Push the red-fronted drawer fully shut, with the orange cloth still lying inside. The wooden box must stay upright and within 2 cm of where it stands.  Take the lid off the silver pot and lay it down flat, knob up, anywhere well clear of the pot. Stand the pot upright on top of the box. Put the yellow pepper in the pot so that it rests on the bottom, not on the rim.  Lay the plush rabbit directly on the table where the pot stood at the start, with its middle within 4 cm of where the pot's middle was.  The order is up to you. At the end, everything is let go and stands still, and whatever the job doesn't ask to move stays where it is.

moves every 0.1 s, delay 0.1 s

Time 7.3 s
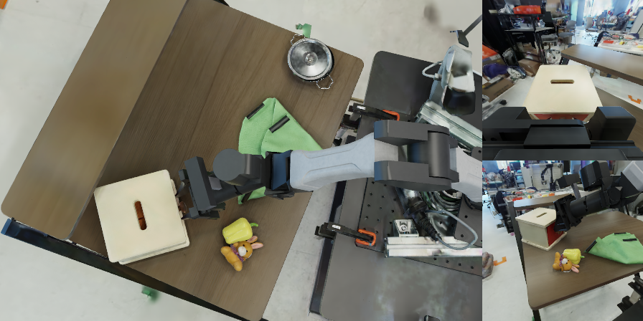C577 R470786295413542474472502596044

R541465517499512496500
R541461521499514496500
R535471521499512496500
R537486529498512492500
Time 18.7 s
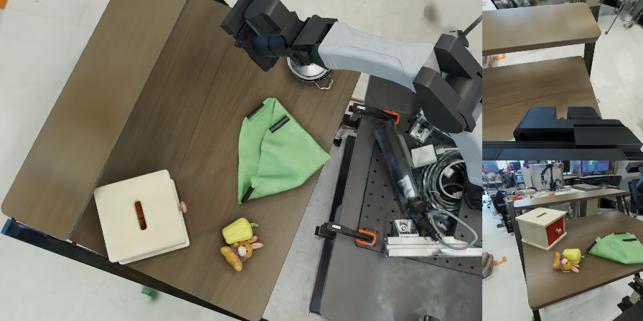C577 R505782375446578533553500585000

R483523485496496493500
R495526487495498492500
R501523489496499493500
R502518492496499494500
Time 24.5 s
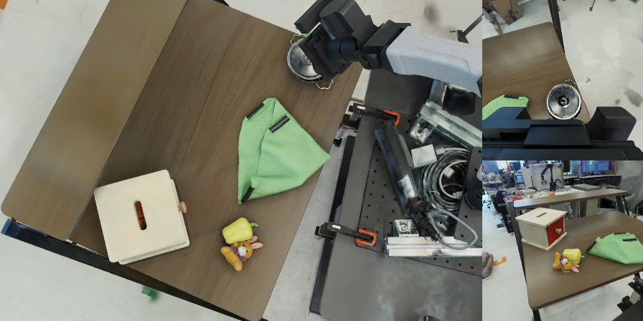C577 R545784371460585536567500574044

R501482506505502505500
R501482507505502505500
R500484507505502505500
R500489506504501504500
R501497503
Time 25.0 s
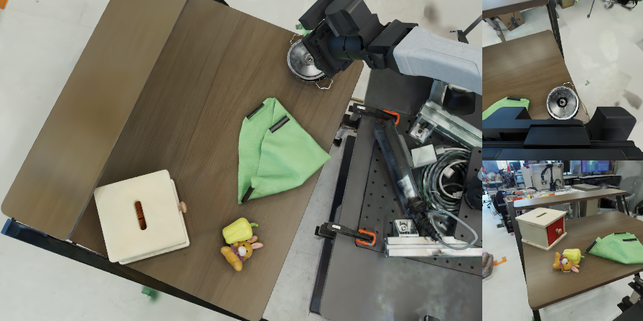C577 R545779373457581540568500573044

R501502500
R501503499
R501502499
R501502499
R501502499
R501502499
R501502499
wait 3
R496506503499500499500
R492511507498500498500
R488518511497500497500
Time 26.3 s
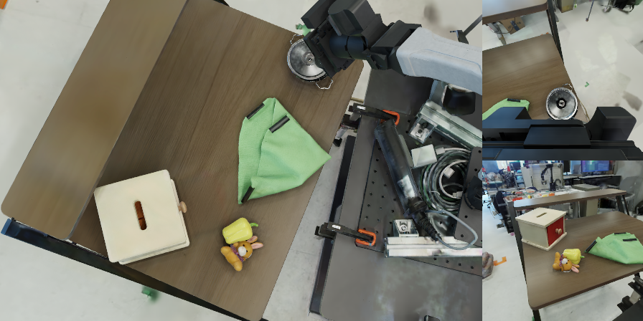C577 R545779373457581540568500573044

R484522514497500497500
R485520513498500497500
R488517510498500498500
R489513509
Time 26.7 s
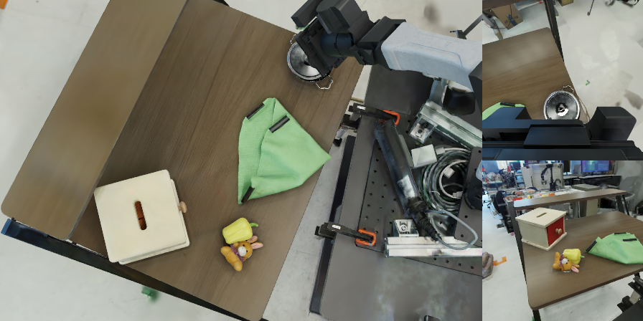C577 R543785376459583538568500573044

R490512508498500499500
R490511507
R491509507
R493509505499500499500
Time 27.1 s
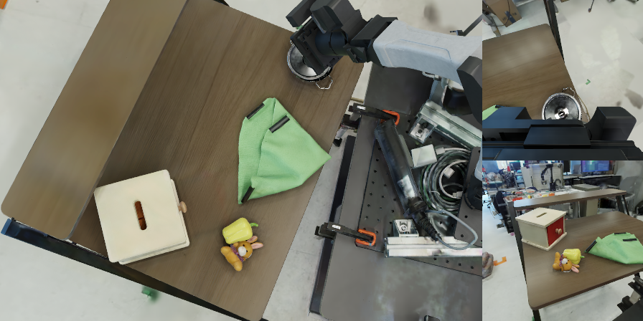C577 R541788377460584537568500573044

R493510506
R492511506499500498500
R493510505
R493507505
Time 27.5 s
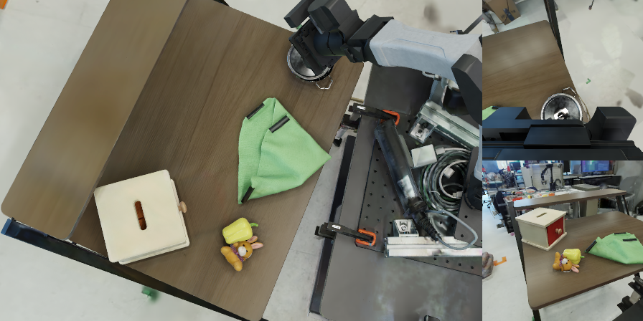C577 R541790377461585536568500573044

R494505503
R494504503
R495504503
R495504503
R496504502
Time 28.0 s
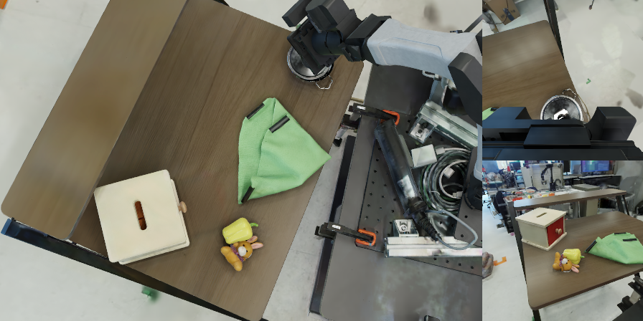C577 R540791378461585536568500573044

R499504500
R500502499
R501501499
hold
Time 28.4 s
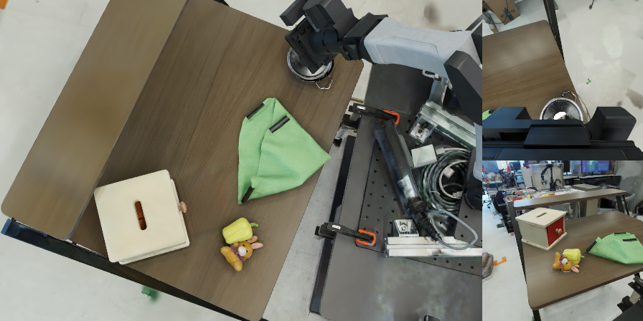C577 R539792379461585536568500573044

hold
R502501499
R502501499
hold
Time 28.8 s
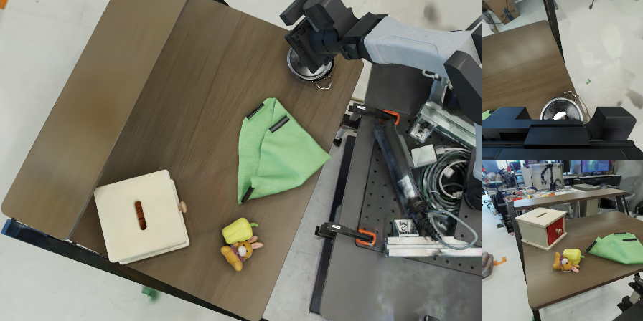C577 R539792379462585536568500573044

hold
hold
hold
R500500500500500500460
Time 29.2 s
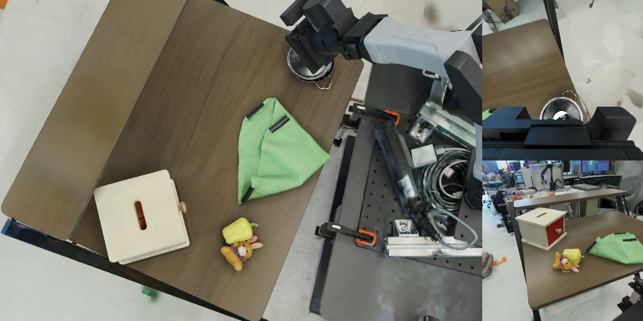C577 R540792379462585535568500573044

R500500500500500500460
R500500500500500500470
R500500500500500500486
R500500500500500500487
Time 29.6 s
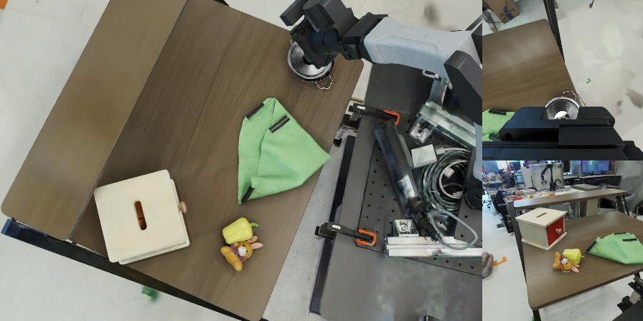C577 R540792379462585535568500573014

R500500500500500500487
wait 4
R499493501501500502490
R497485503502500503490
R492476503504499505490
R486467503506499507490
R472467500506496507490
R459467496506494507490
R450469492505492507490
R448480487503491505490
R454495484500492502490
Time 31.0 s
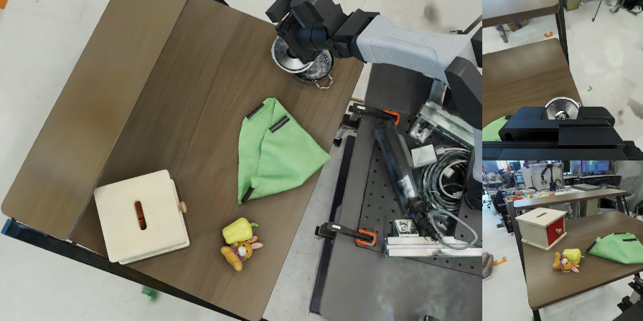C577 R528783379454580538564500577014

R460506482498492499490
R476508484497495498490
R473504485498495499490
R468501485499494500490
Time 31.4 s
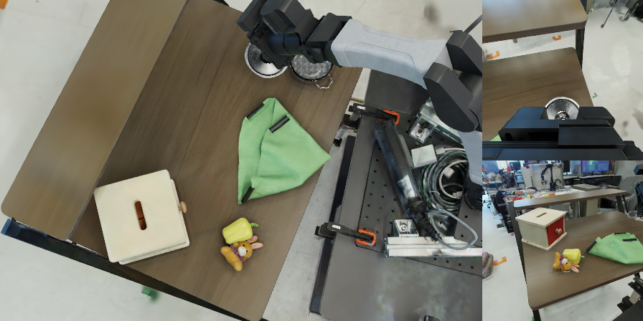C577 R515784376452580534557500582014

R458500485499493501490
R460510482498493499490
R469519482497494497490
R480524485497495496490
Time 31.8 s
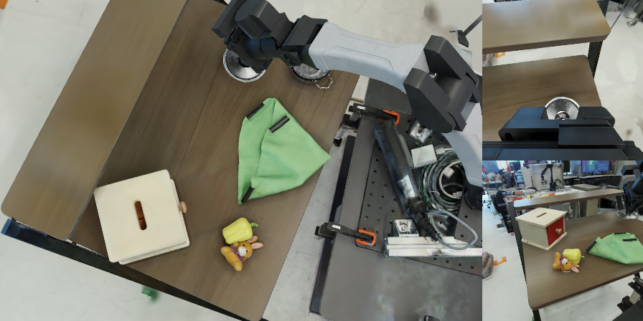C577 R502784374449580532552500586014

R492526489496497495490
R497522492497498496490
R497517494497499497490
R496512495
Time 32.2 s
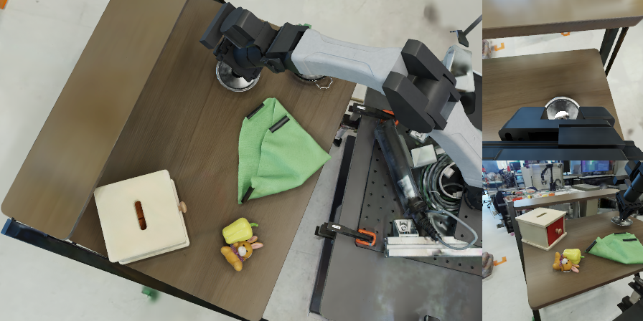C577 R500793372453584528550500587014

R494508495
R495507495499498500490
R495507495
R495508495499499500490
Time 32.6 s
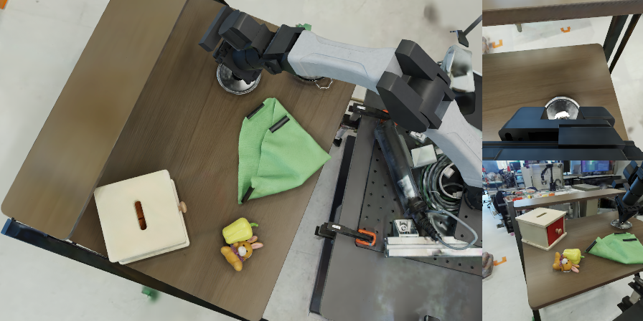C577 R500796372454585527550500587014

R495509495499499499490
R494508495
R495505495
R496502494
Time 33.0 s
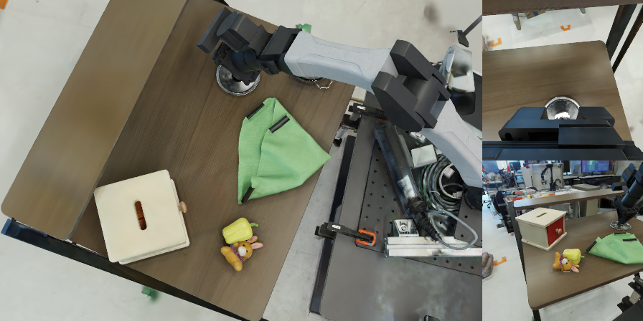C577 R500799372455585526550500587014

R496501494
R497501494
R497501495
R498501497
hold
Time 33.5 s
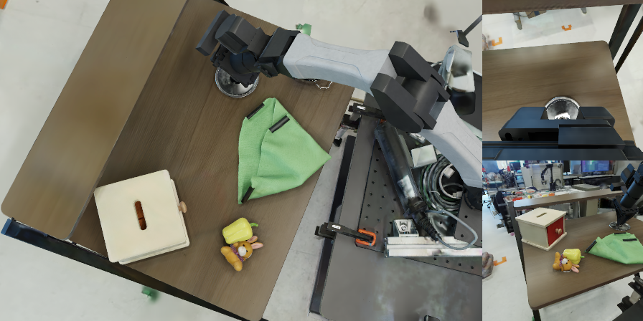C577 R499799370455585526549500587014

hold
hold
R500500501499500500525
R500501501499500500525
R501501500499500500523
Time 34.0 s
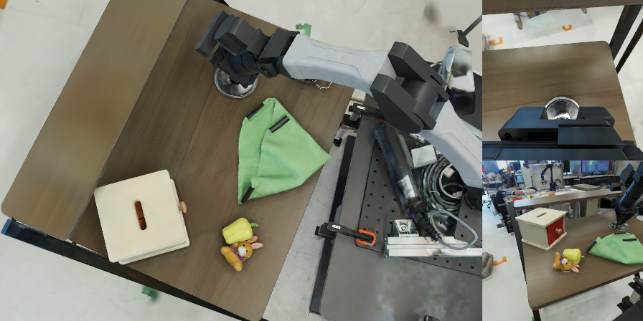C577 R498799370455585526549500587025

R502500500
hold
hold
hold
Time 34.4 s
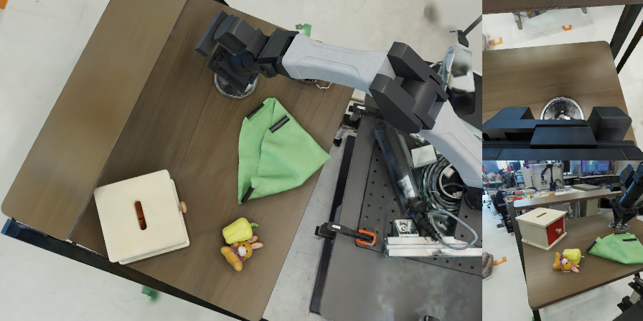C577 R499799370455586526549500587039

hold
R499490500501500502500
R496480501502500504500
R495466503503500507500
R494452505505500509500
R506445507507502512500
R516440508510504515500
R527448511511506516500
R529457517512508518500
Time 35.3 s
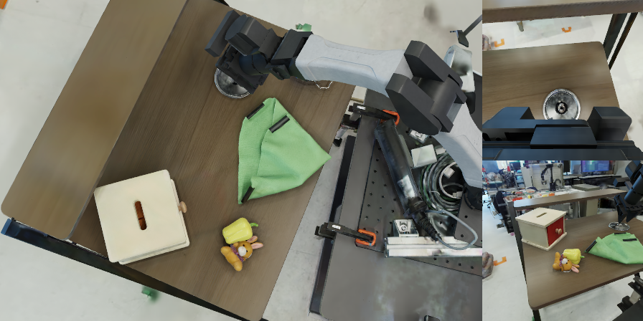C577 R505793368453584527549500587039

R517466520511507516500
R518471519511508515500
R520470518512508516500
R523469515512508515500
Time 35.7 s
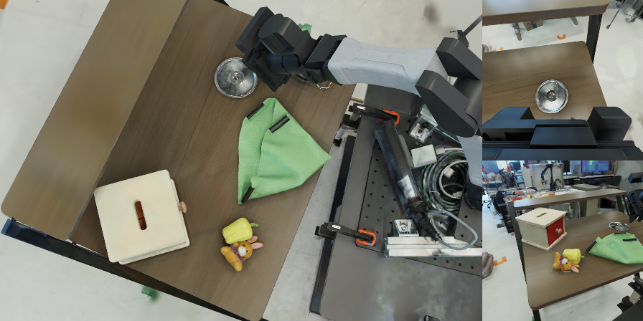C577 R516790369449579533554500584039

R525466518513509515500
R525464521514509516500
R526467519513509516500
R530469518513509515500
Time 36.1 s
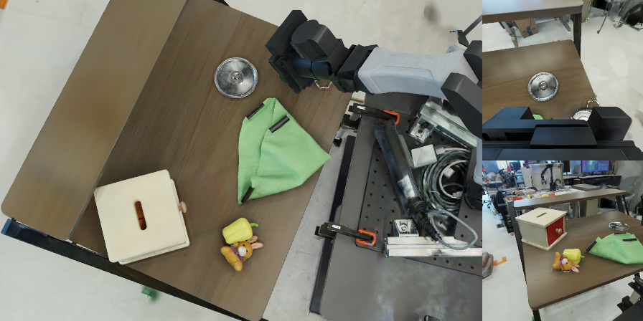C577 R528789369446574541559499580039

R531470518514509515500
R532471517513509515500
R532472517514509515500
R529473517514508514500
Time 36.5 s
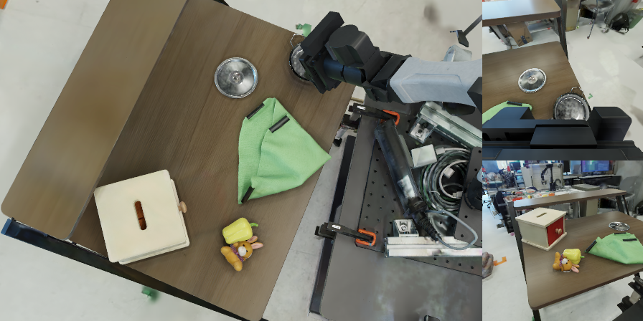C577 R542788370445567549566499575039

R525475515513507513500
R515475514512505512500
R510476513511503511500
R508477511511503510500
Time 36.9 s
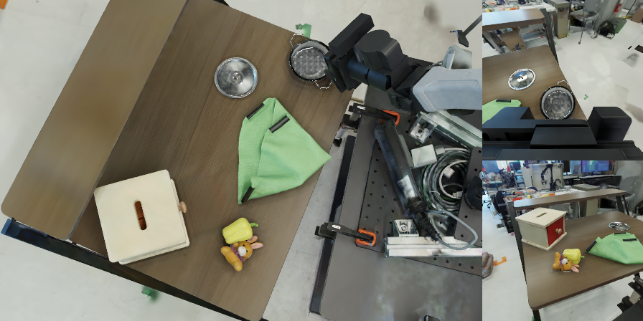C577 R551788372445561557571499570039

R509479510510502509500
R508480508509502509500
R507480508508501508500
R503479507508500507500
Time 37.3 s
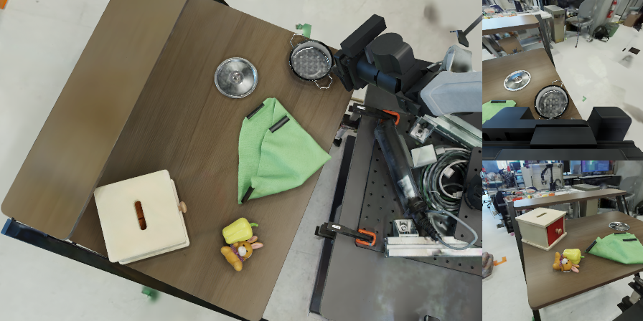C577 R556788373445558560574500567039

R502479507508500507500
R503480506508500507500
R506482505508501506500
R505483505507500506500
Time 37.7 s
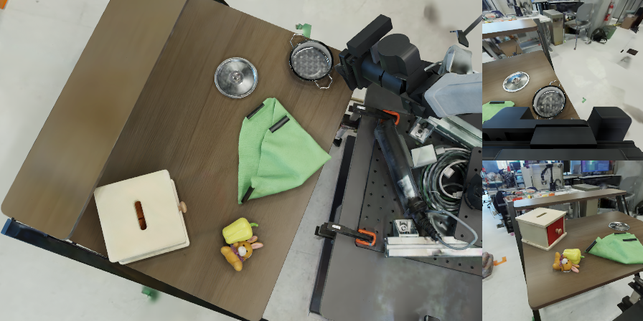C577 R557788373445555562575500566039

R501481505507500505500
R499481506507499505500
R498481505507499505500
R498481505507499505500
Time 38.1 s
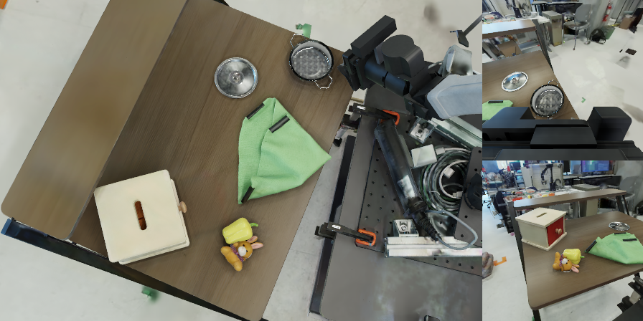C577 R559788373444555563575501566039

R499482504507499504500
R499485504506499503500
R499490503504499502500
R500496502
